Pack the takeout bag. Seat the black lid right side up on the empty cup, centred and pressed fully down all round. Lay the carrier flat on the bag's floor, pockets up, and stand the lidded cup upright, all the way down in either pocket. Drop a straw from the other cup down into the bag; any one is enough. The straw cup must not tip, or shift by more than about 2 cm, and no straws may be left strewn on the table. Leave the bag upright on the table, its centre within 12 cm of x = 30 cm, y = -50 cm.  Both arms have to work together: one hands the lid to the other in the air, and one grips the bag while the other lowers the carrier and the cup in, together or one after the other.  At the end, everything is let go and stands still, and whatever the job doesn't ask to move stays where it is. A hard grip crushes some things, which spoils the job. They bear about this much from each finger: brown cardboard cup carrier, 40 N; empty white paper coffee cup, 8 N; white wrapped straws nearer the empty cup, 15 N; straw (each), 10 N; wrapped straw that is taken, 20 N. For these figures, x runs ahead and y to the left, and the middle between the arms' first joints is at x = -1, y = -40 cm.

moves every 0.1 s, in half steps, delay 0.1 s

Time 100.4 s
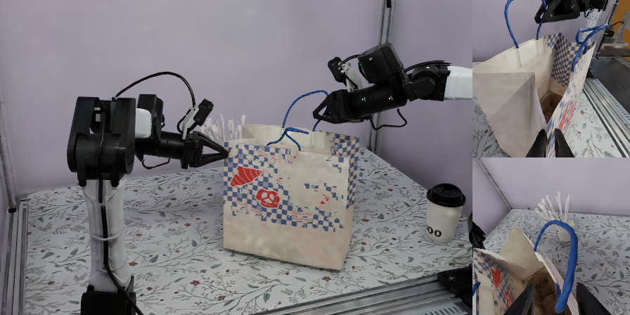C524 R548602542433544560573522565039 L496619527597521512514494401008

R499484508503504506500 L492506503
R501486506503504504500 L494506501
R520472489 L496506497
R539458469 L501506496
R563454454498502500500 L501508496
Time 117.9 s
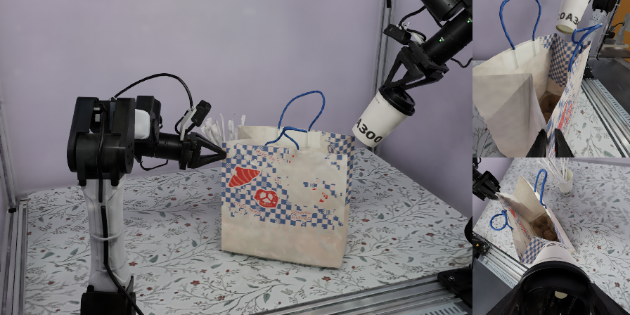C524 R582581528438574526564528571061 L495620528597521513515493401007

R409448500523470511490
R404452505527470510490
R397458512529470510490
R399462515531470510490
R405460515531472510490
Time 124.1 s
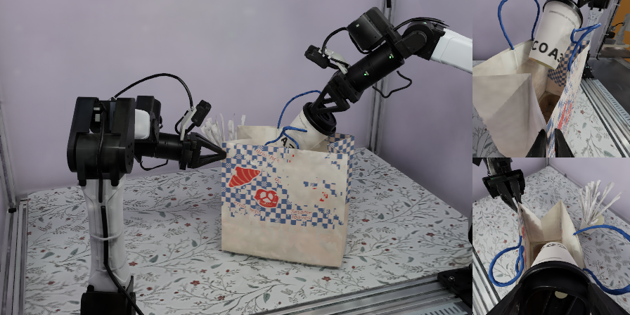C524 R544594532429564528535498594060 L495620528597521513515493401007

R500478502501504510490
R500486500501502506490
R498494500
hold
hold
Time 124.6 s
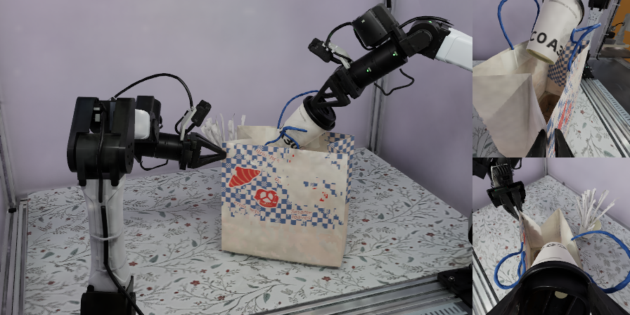C524 R544590532426560530537499593060 L495620528597521513515493401007

hold
R502508500
R506512499
R508514497502500498490
R508516499
R504512501506498501490
R502506500506496501490
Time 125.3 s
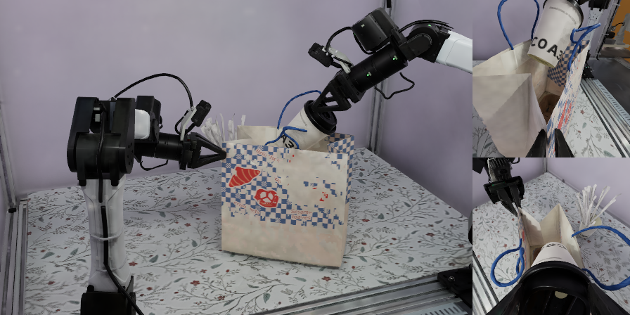C524 R545593532427561530537498593060 L495620528597521513515493401007

R496508501506496501490
R494508503506496499490
R491510505506496499490
R491512505506494497490
R489516505506494497490
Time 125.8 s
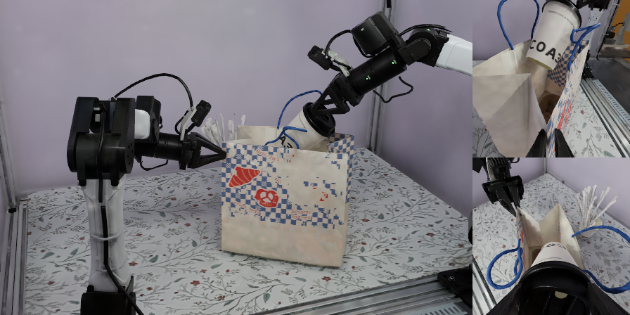C524 R544594532426560531537498593060 L495620528597521513515493401007

R489518505506494497490
R487522506505496495490
R487522506505496495490
R485520506503496496490
R483526508501496494490
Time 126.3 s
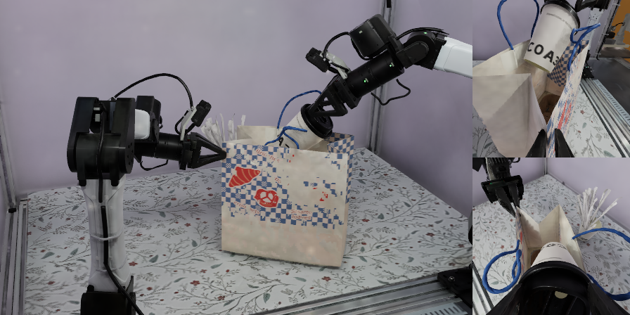C524 R543595533426559531536496593060 L495620528597521513515493401007

R483530508501498492490
R483532508499498492490
R485534506497498492490
R487534506495500491490
R487534504495500491490
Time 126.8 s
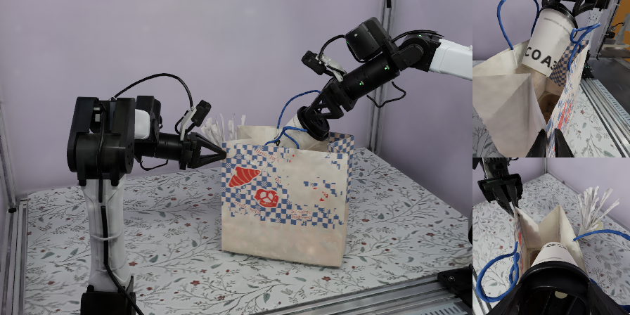C524 R541597533426560531536496593060 L495620528597521513515493401007

R489538505493502491490
R489538505493502491490
R491538505491502491490
R491538505493502489490
R492540503493502489490
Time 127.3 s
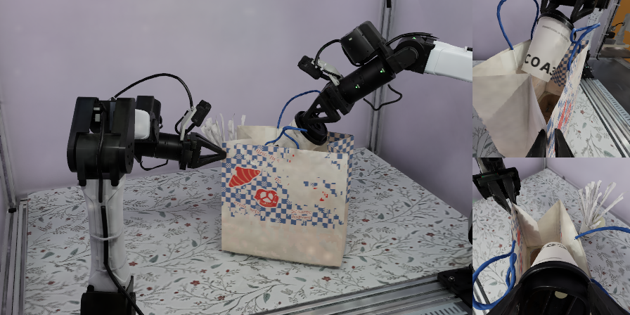C524 R540600534428562530537497593060 L495620528597521513515493401007

R494538503493500489490
R497540504496498485490
R498542502498496484490
R500544502498496484490
R504544501501492480490
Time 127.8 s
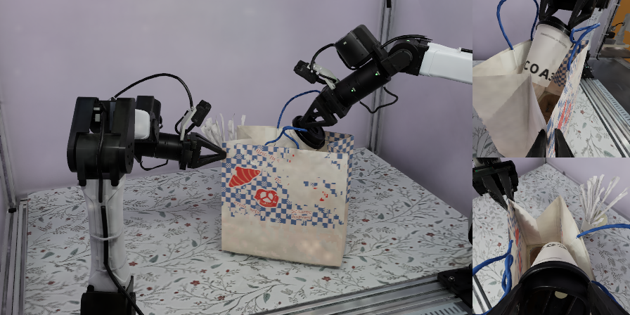C524 R539603534430565530537497593060 L495620528597521513515493401007

R508544499505490478490
R510546497505488476490
R512550498505486475490
R514554498506486473490
R512554498506486473490
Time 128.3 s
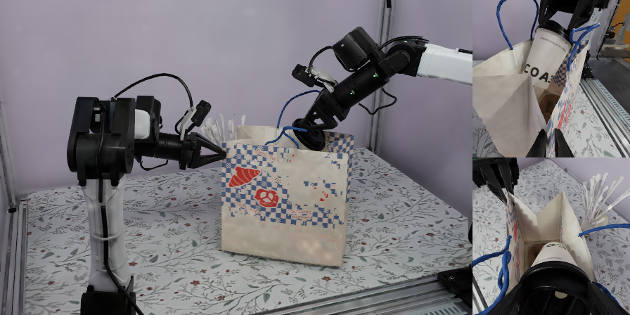C524 R539604534431566529533493594060 L495620528597521513515493401007

R512556498504486472490
R510556497504486472490
R510554497503488474490
R510552497501490476490
R510552497499492476490
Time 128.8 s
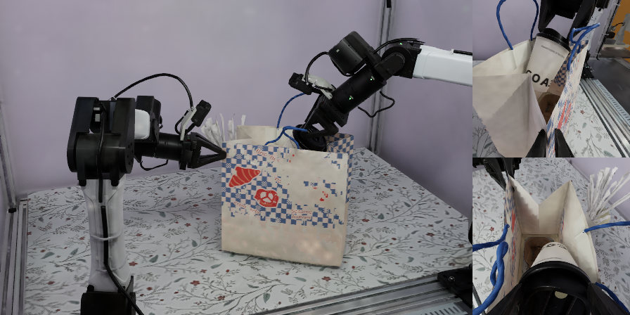C524 R539608534434570528527487595060 L495620528597521513515493401007

R510552497497494477490
R510554497493498477490
R511554495491500479490
R511550495491500481490
R511542495492500483490
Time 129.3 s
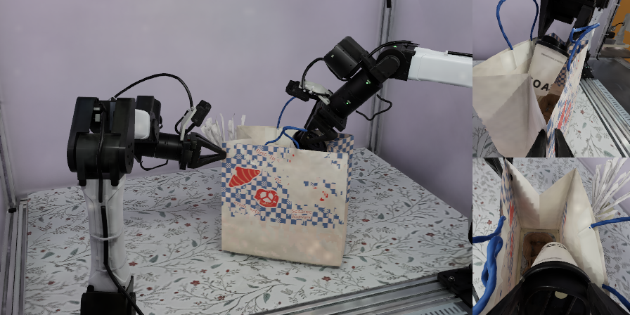C524 R539612534438574527525486596060 L495620528597521513515493401007

R511538495492500485490
R513534496494500485490
R511534495494500485490
R511534495494500485490
R511534495494500485490
R511528495494500487490
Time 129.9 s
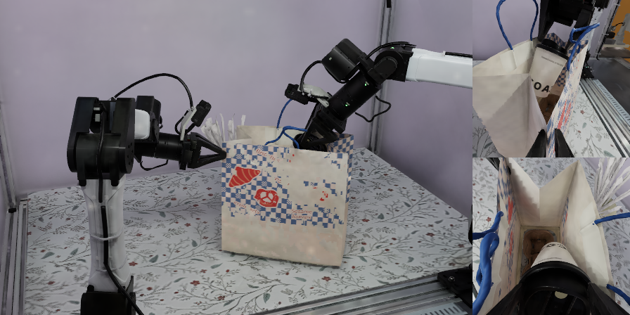C524 R540613534439575526525486596060 L495620528597521513515493401007

R508518497495500491490
R504506497
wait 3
R502504500498500498490
R504510503499500494490
R504514503499500492490
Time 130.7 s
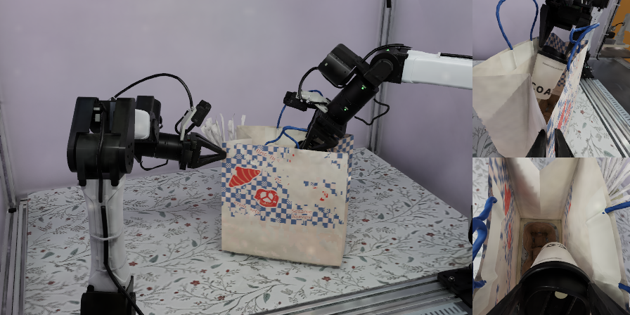C524 R541617534444579525524487596060 L495620528597521513515493401007

R503516504497502490490
R505514505497502490490
R505510507499504490490
R503508506499506490490
R503508506497506490490
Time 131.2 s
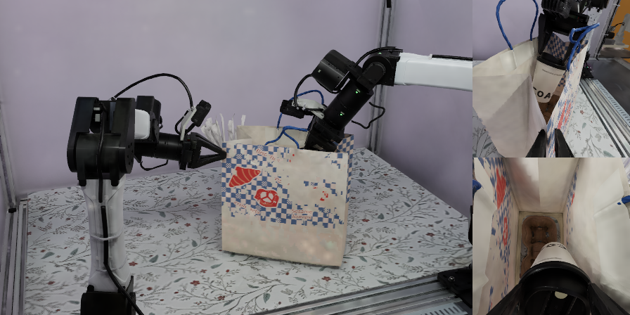C524 R541622534449583523524488596060 L495619528597521513515493401007

R501508506497508490490
R499510506495508489490
R499512506496510487490
R497514508493510489490
R497512508493510491490
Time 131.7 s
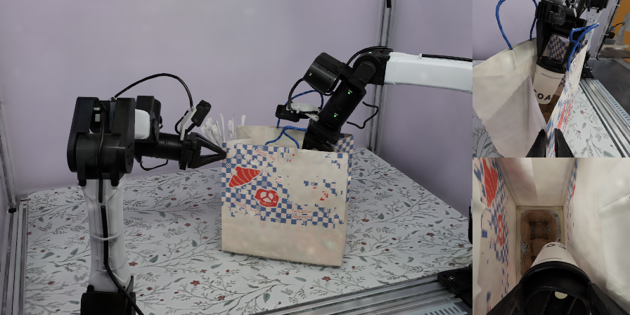C524 R540624535456587522527490596060 L495620528597521513515493401007

R495510507493512495490
R493504507494510497490
R489506509494510499490
R485508508494508499490
R485510506492508501490
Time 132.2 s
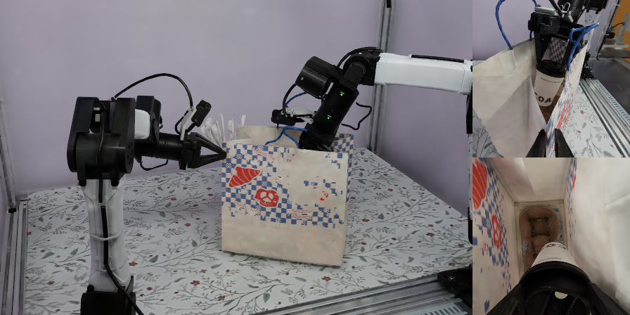C524 R539627535461590520532493595060 L495620528597521513515493401007

R483512504492506501490
R481516506490506501490
R477518505490506501490
R477522503488506500490
R476528501486506498490
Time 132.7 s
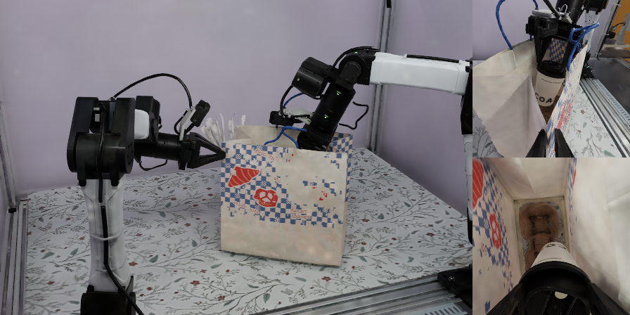C524 R539627535463591518533494594060 L495620528597521514515493401007

R476530501486506498490
R478536499484504496490
R500500500500500500490 L504498499
R500500500 L506498497
L506498497
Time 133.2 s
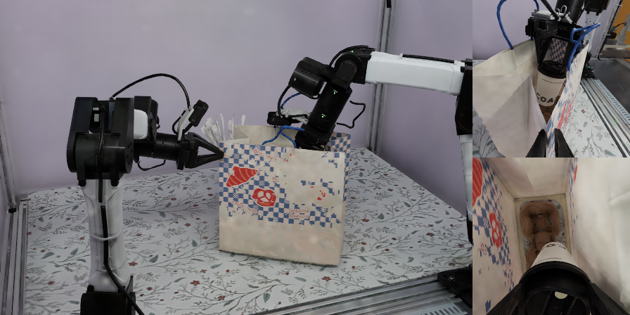C524 R538628535465592517533496594060 L494620528597521514516493402007

L506498497
R503496504504498503490 L506500499
R505492509507496505490 L506498499
R507488509511494508490 L506498499
R507484511517492510490 L504500499
R503484510515494510490
R498484512513494508490
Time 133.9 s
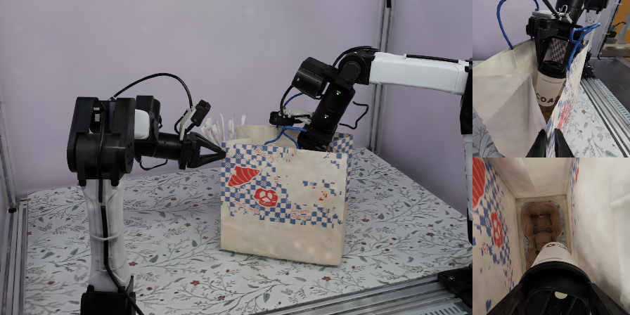C524 R539627535463591518532495595060 L495620528597521514515494401007

R498486512511496506490 L496500497
R498488512510496503490 L496500497
R499488510510496503490 L496500497
R499488510510498503490 L496500497
R499488510510498503490 L496500497
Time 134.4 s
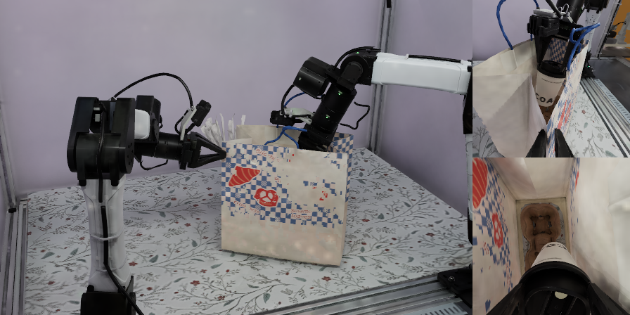C524 R539627535462591518531494595060 L495620528597521514515494401007

R501488510507500505490 L496500497
R501490508505500505490
R501490506
R501492506
R501492504
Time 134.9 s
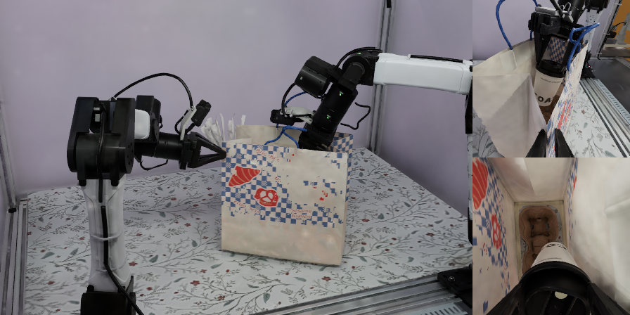C524 R539627536461590520530491595060 L495620528597521514516493401007

R500494502
R500494502
R500494502
R500496502
hold
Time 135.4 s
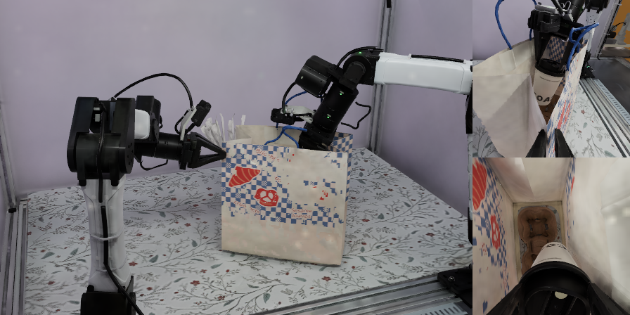C524 R539626536460589521530490595060 L495620528597521514515493401007

hold
R499500506502502498490
R501504510504504497490
R502504512504504497490
R498510514504506497490
R494514513503506496490
R492514513503506496490
R490518513501508496490
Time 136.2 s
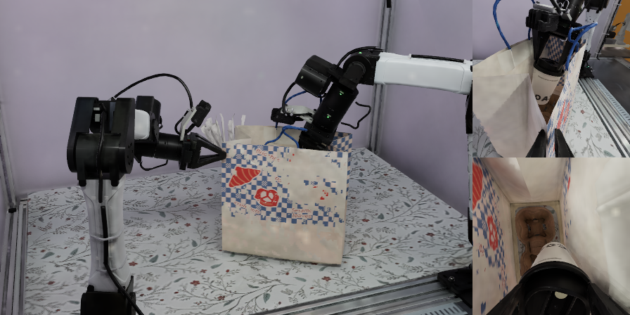C524 R539626537461589523530489595060 L495620528597521513515493401007

R486522514499508496490
R484524514497508494490
R482530512495508493490
R483536508491508491490
R486536502491506491490
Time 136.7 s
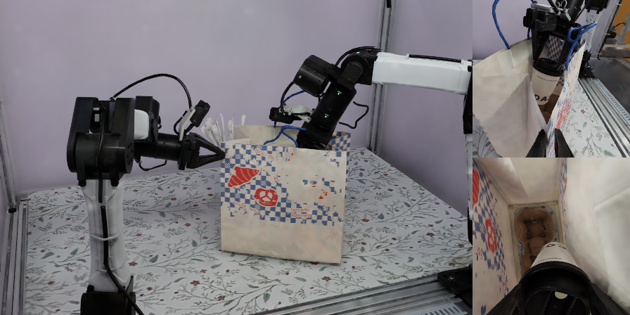C524 R538626538461589523533490594060 L494620528597521514516493402007

R486538498487504488490
R487542494485504488490
R485544492483504488490
R483548490482502487490 L504498501
R482552485480502487490 L504498501
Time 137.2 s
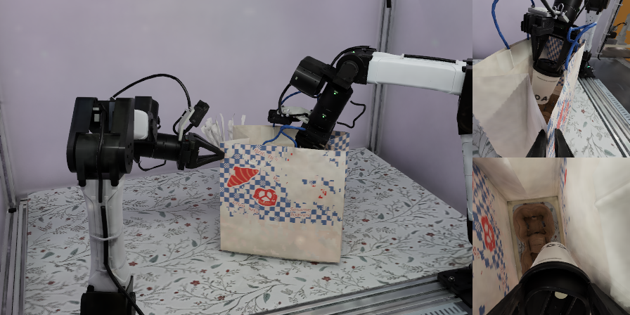C524 R538627538465591522533490594060 L494620528597521514516493402007

R482552485480502487490 L504498501
R482558483478500485490 L504498501
R482564481476498483490 L506498501
R483566478476498481490 L506498499
R500500500500500500490 L508500499
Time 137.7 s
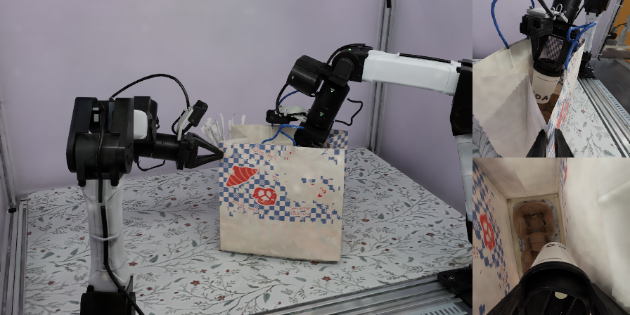C524 R538627539467592520532491594060 L493620528597521515517492402007

R500500500 L508500499
L510500497
R497504496 L508500499
R496506497 L506500499
R496506497 L506500501
R494506497 L506500501
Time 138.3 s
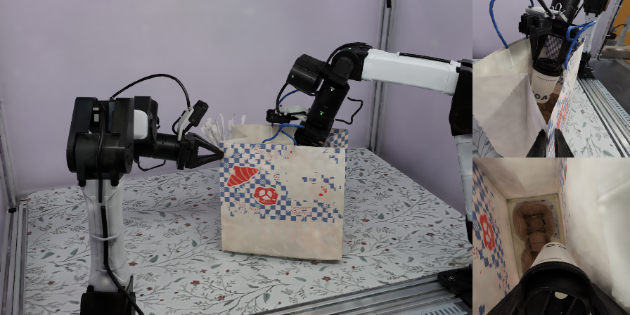C524 R538627539467592520532491594060 L494620528597521514516492402007

R492506499
R492506499
R492506499
R494508499
R494512499499500504490
R494514499499498506490
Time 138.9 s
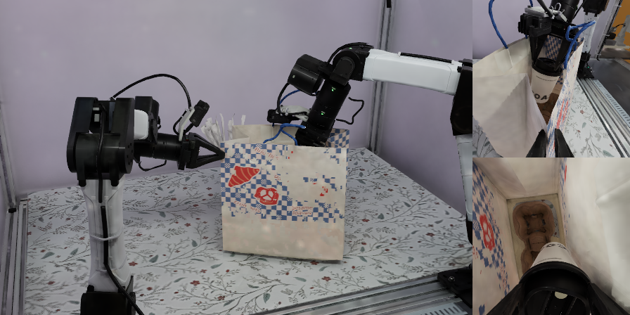C524 R539627539467592520532491594060 L494620528597521514516492402007

R490516501499496508490
R484514500499494508490 L496498503
R480514501499492508490 L494498503
R480516501499490506490 L494498503
R478520501499490506490 L494498503
